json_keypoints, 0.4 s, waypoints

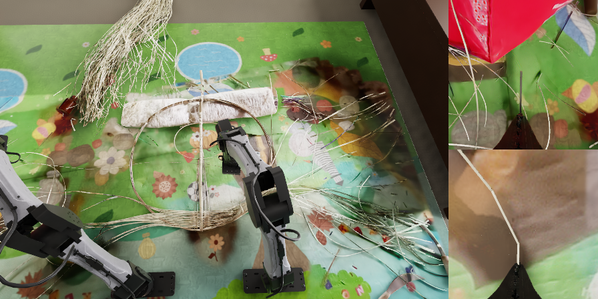R 388 -88 15, -3 -2 -100, -100 8 3, 0. L 358 634 244, 15 65 -74, 98 0 20, 0. Camera 51 -38 917, 42 -3 -90, -3 -100 1
{"right": {"points": [391.7, -85.1, 135.0, 398.0, -88.4, 14.8, 377.6, -86.8, 15.4]}, "left": {"points": [339.8, 555.0, 333.2, 367.8, 633.6, 246.4, 347.7, 633.5, 242.2]}}

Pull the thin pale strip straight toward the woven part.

{"right": {"points": [388.8, -154.6, 143.3, 394.6, -165.3, 23.5, 374.8, -162.2, 23.9]}, "left": {"points": [358.3, 527.0, 306.0, 377.3, 594.2, 207.9, 357.5, 593.6, 205.7]}}
